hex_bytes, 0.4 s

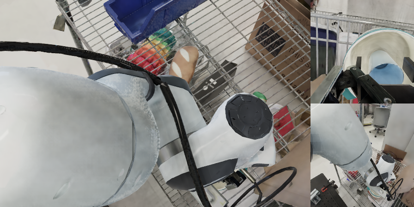R 125 785 155, -1 100 -1, -68 0 74, 70. Camera 825, 0 93 37, 100 0 0

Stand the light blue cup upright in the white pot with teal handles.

8007FA55C7EF7FF801335
